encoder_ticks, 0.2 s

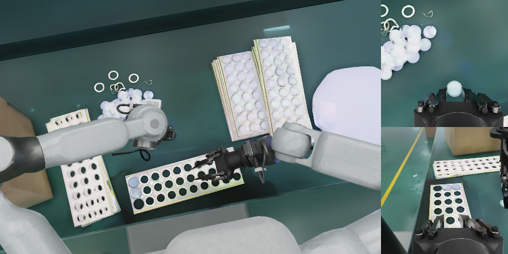R joints 23 12 -87 125 47 -7 -35, 274 -49 95, -3 78 -62, 100 3 -1, 31. L joints 145 63 -92 -105 -154 22 -59, 425 34 46, 20 -6 -98, -28 -96 0, 30. Camera 116 -1 1208, 26 -5 -96, -19 -98 0
2310,2185,1058,3467,2585,1970,1654,31,3695,2762,997,849,297,2298,1375,30

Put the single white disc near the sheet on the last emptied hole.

2310,2185,1058,3467,2585,1970,1654,31,3694,2716,1000,769,317,2276,1357,20
